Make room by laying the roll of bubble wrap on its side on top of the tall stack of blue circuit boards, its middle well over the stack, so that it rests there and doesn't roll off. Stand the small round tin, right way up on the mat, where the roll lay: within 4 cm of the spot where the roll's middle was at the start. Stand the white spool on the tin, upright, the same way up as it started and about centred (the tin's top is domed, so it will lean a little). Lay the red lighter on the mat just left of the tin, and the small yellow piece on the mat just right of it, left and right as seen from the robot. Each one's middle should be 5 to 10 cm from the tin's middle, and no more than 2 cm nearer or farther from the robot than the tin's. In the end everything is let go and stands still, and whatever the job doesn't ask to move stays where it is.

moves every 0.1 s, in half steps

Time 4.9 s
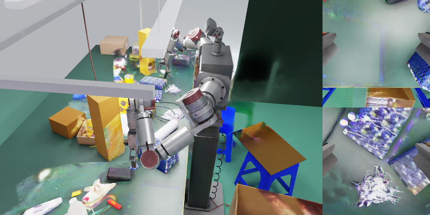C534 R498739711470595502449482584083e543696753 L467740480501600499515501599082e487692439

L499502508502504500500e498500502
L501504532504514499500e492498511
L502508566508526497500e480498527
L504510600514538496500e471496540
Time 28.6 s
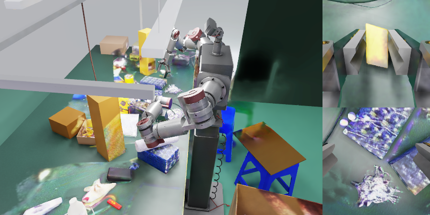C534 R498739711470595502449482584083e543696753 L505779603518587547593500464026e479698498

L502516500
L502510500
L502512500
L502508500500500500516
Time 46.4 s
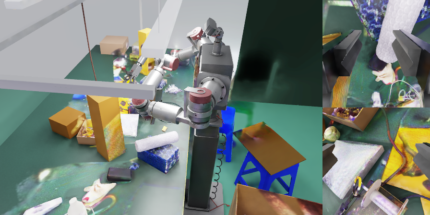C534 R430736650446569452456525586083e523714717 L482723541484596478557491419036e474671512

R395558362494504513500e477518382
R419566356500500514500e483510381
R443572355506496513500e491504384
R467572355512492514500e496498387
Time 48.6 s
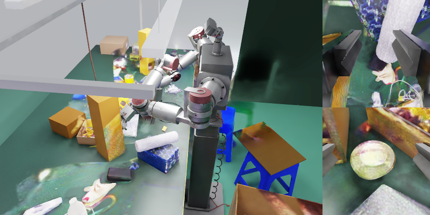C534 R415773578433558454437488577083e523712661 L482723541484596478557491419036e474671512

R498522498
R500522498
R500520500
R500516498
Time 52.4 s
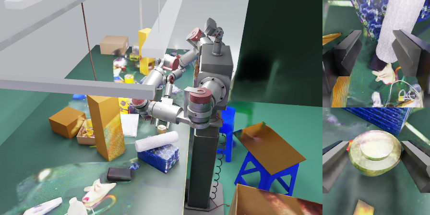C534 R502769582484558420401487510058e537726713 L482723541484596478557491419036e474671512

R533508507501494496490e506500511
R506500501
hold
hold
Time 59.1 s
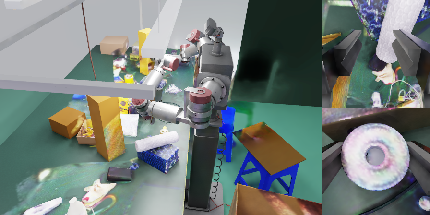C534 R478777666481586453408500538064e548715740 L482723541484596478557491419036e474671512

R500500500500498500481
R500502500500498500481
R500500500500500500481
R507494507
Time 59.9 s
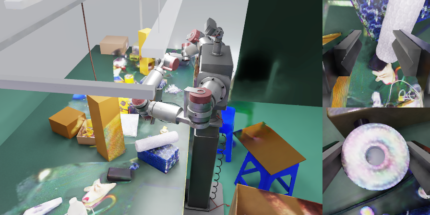C534 R480774670481586453407500538064e550713744 L482723541484596478557491419036e474671512

R511490521
R511488523
R514486524
R514486524
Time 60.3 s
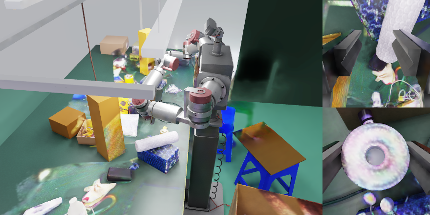C534 R483771674481586453407500538064e553710747 L482723541484596478557491419036e474671512

R511488521
R506494511
R503498504
hold
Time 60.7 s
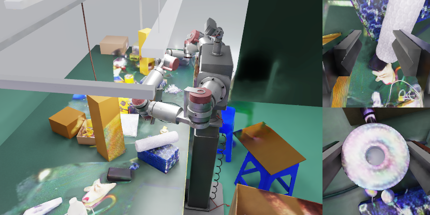C534 R484770676481586453407500538064e554709748 L482723541484596478557491419036e474671512

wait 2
R516486488498494500490e502502500
R558452457490478499490e506504497
R608418436484458498490e511506494
R635404440482450499490e513508492
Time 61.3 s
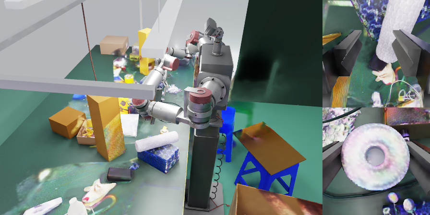C534 R500758668492582444402502517064e556709748 L482723541484596478557491419036e474671512

R629414457484452500490e513508494
R590446479490468501490e510504497
R537480493496486501490e504502497
R508496499
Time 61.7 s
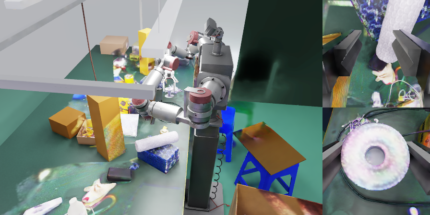C534 R515749663503579439400502498064e558710747 L482723541484596478557491419036e474671512

hold
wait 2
R495500495e497504496
R484504476496502501490e487516482
R469506452492504499490e474530463
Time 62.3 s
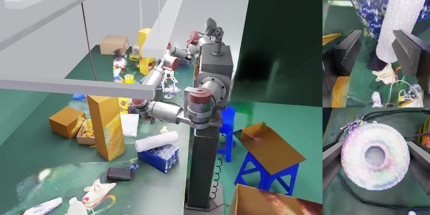C534 R513749660503578437400502498064e555712744 L482723541484596478557491419036e474671512

R457510427487502496490e458540443
R449510400485500494490e441546424
R450508376485496494490e429544403
R455506357487492496490e421538386
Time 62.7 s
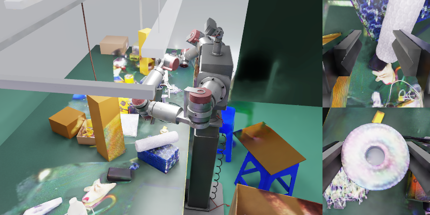C534 R504752643506572431400506498064e546720731 L482723541484596478557491419036e474671512

R467506341491486495490e417526373
R481504329497482496490e416510363
R497500327502478500490e419494356
R512498333507474505490e429480355
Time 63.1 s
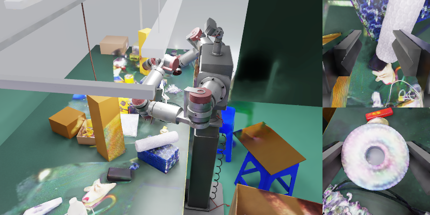C534 R499754611516571431401510487064e529723705 L482723541484596478557491419036e474671512

R526500345513472508490e441468357
R535502364516472512490e452458365
R536504386518474514490e467456382
R531506409518478516490e479456396
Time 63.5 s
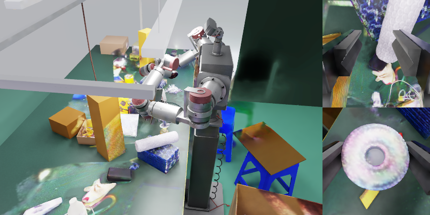C534 R506757582522581445405505469064e519715676 L482723541484596478557491419036e474671512

R526504432516482516490e488462417
R521504452512486514490e495470440
R512502472507492509490e499482466
R506500487e500492486
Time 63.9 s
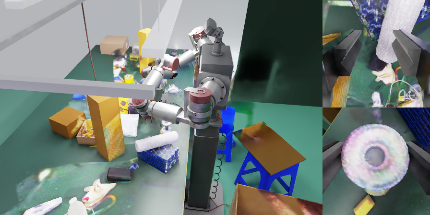C534 R509758574520586453408500461064e518710665 L482723541484596478557491419036e474671512

hold
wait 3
R495504511
R491510522
R490512526
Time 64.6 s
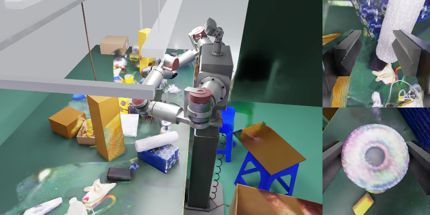C534 R508759575519587454408500461064e518710667 L482723541484596478557491419036e474671512

R492512525
R490514528
R490514528
R494508517e511512506
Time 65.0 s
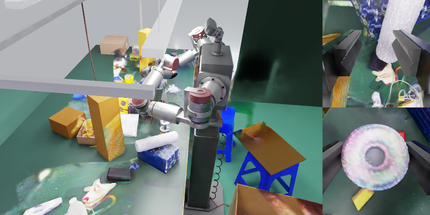C534 R506761581519587454408500461064e518712670 L482723541484596478557491419036e474671512

R497514508e514512498
R499522504
R502514502
R500510502
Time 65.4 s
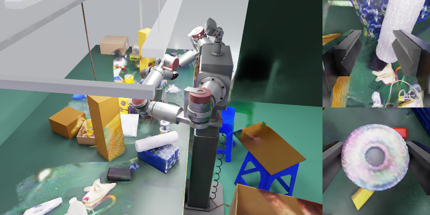C534 R506763581519586454408500461064e520714671 L482723541484596478557491419036e474671512

R500512500
R500508500500500500519
R500504500500500500519
R500502500500500500516
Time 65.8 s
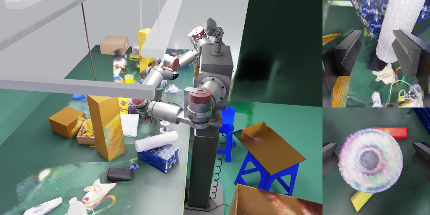C534 R506765581519586453408500461080e520714671 L482723541484596478557491419036e474671512

hold
hold
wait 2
R500488500
R500476500
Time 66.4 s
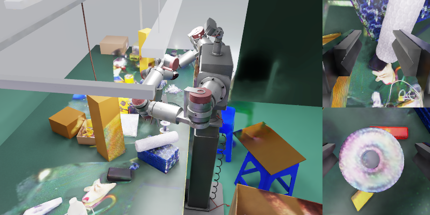C534 R506764581519587454408500461082e520714671 L482723541484596478557491419036e474671512

R500470500
R500470500
R500476500
R500480498e502496488
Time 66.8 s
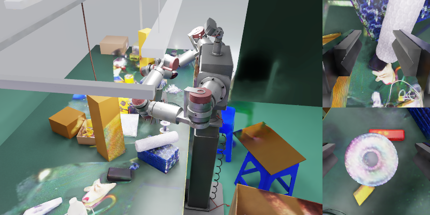C534 R506759582519587454408500462082e519712670 L482723541484596478557491419036e474671512

R500480500e504496485
R502488498
R500496498
hold
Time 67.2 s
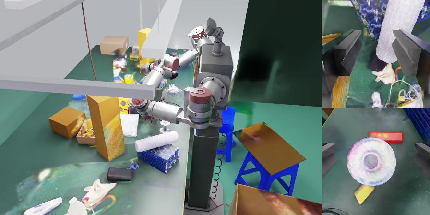C534 R506757581519587454408500462082e519712668 L482723541484596478557491419036e474671512

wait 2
R494492513498504498500e498504514
R481474547493512495500e493512550
R468460589489520492500e492520588
R465456618489524492500e496520610
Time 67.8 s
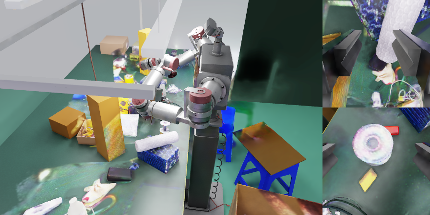C534 R503751590518583448405501468082e518714677 L482723541484596478557491419036e474671512

R473464619493522495500e503516607
R484480587498514498500e505510574
R494496539500506500500e505504534
R497502510
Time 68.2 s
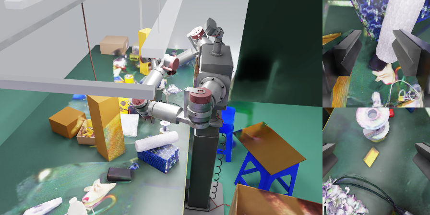C534 R499746607514581444402502479082e518716692 L482723541484596478557491419036e474671512

hold
hold
hold
hold
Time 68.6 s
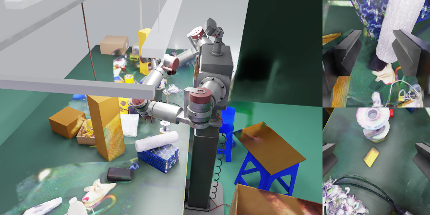C534 R499746607514581444402502478082e518716692 L482723541484596478557491419036e474671512

hold
hold
hold
hold
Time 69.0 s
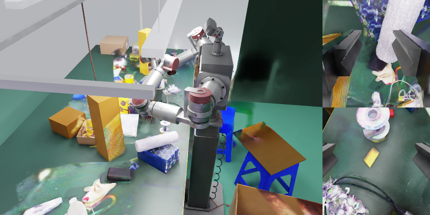C534 R499746607514581444402502478082e518716692 L482723541484596478557491419036e474671512

hold
hold
hold
hold
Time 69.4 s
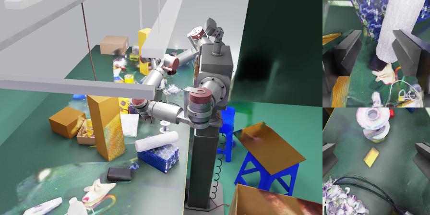C534 R499746607514581444402502479082e518716692 L482723541484596478557491419036e474671512

done
